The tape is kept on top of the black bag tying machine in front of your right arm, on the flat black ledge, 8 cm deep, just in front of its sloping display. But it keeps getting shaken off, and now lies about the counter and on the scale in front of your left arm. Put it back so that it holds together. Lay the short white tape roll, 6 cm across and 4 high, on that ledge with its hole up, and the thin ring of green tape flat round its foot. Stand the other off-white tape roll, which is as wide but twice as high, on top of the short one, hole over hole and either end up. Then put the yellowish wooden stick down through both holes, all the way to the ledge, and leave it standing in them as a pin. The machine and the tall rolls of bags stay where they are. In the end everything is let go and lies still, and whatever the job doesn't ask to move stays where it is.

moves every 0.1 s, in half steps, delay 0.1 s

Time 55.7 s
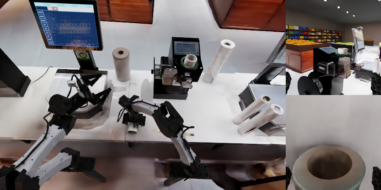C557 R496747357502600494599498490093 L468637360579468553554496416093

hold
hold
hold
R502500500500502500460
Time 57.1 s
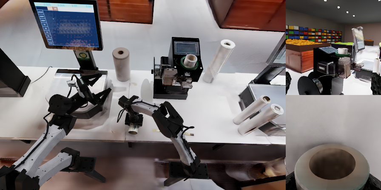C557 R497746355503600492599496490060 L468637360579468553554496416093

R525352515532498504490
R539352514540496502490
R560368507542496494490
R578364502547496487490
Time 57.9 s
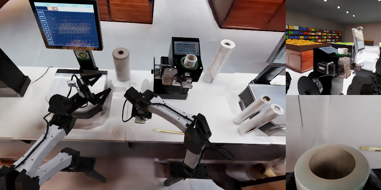C557 R507707357499597526599504491060 L468637360579468553554496416093

R585346513557496487490
R587344513559494487490
R585338513559496487490
R583330515563496488490
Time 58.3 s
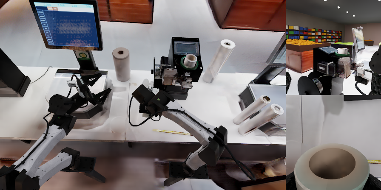C557 R518684357500586551600504493060 L468637360579468553554496416093

R561366515550496491490
R563358516552496493490
R569348520554498493490
R557368519546500495490
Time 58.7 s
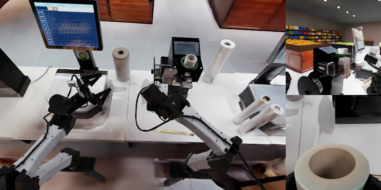C557 R526669357502575566600501497060 L468637360579468553554496416093

R570352526554500499490
R582344533560502499490
R570366532552502499490
R572358538558502501490
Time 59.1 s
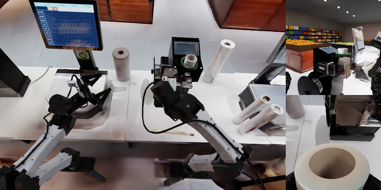C557 R534656359501563577600499499060 L468637360579468553554496416093

R577356548562500500490
R586356561566500500490
R584360561564496502490
R565372558558490501490
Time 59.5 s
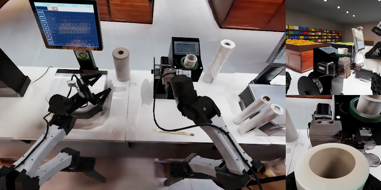C557 R545645365505549587600498496060 L468637360579468553554496416093

R551380559554488501490
R543392558552486501490
R541396558554486501490
R537402556552486499490
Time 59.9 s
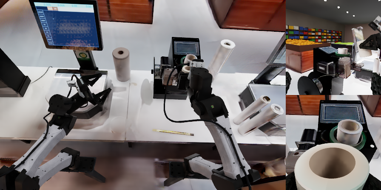C557 R559636375506534594600499494060 L468637360579468553554496416093

R531404548550486497490
R522404541546486497490
R512414527540488498490
R509418520538490496490
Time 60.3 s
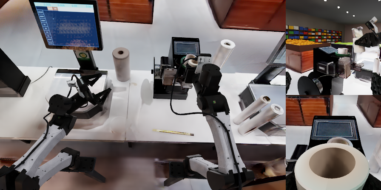C557 R566633383503524597600500497060 L468637360579468553554496416093

R509422516536492496490
R515426515534496496490
R517428515534496496490
R515430511532498496490
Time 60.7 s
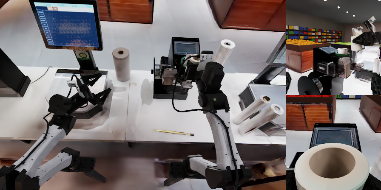C557 R567631387501519598600501499060 L468637360579468553554496416093

R517428509532498494490
R515428509532498494490
R516428507532498494490
R512432503530498494490
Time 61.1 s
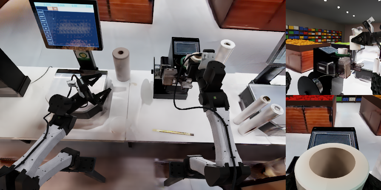C557 R569630389500516599600501500060 L468637360579468553554496416093

R508434500528498494490
R506434496526498495490
R506436494526498495490
R508436494526500495490
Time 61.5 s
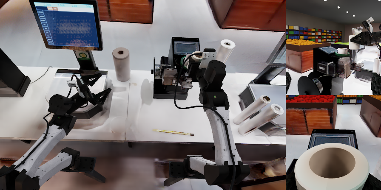C557 R569630390499515599600501500060 L468637360579468553554496416093

R508436494526500495490
R508440494524500495490
R504448492520500497490
R502458492514500497490
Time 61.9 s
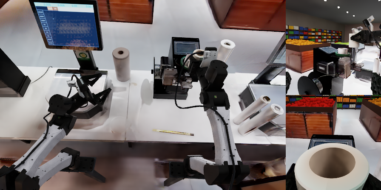C557 R570627390499510600600500501060 L468637360579468553554496416093

R499468490510500499490
R499476490508500500490
R499480490
R499482490
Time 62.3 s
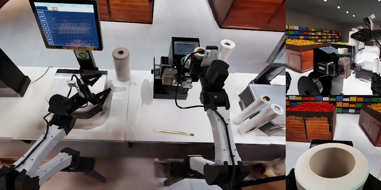C557 R570624390500506600600499501060 L468637360579468553554496416093

R500490494
R500496498
hold
hold
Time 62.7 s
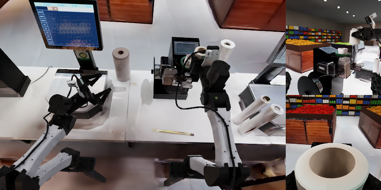C557 R570622389500504600600499501060 L468637360579468553554496416093

R500504528
R499512556
R501520580498500502490
R501534588494500502490
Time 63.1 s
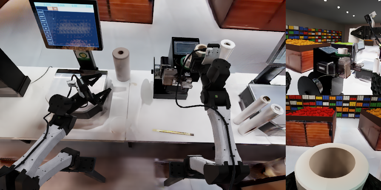C557 R570620390500502600600499501060 L468637360579468553554496416093

R500536574494500502490
R501528556
R503518544
R502516540
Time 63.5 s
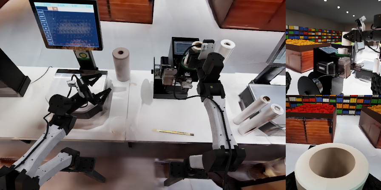C557 R570625402499504600600498501060 L468637360579468553554496416093

R502520538
R504524536
R504528528
R503532522
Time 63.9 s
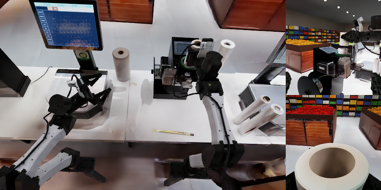C557 R570626405499503600600498501060 L468637360579468553554496416093

R503536518
R503544518494500504490
R503550518492500504490
R503552516490500505490
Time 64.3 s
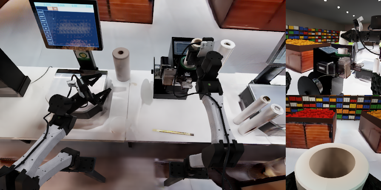C557 R570624406499500600600498501060 L468637360579468553554496416093

R503550516488500505490
R503546516490500505490
R503546516488502503490
R503546516488502505490
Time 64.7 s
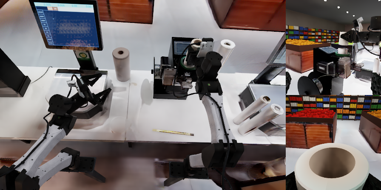C557 R570625406499500600600498501060 L468637360579468553554496416093

R505544514490502503490
R505540514490502503490
R503526510494502502490
R502508506
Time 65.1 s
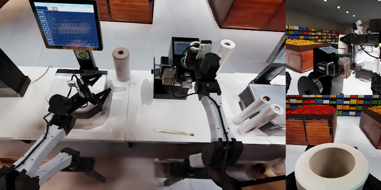C557 R570630407499504600600500501060 L468637360579468553554496416093

hold
hold
R502498498500500500534
R500500498500500500534
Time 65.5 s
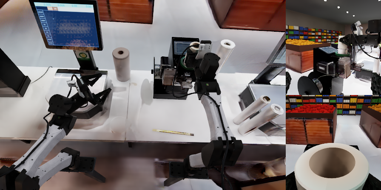C557 R570631408499504600600500501064 L468637360579468553554496416093

R500500498500500500526
hold
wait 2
R500494470
R501486442
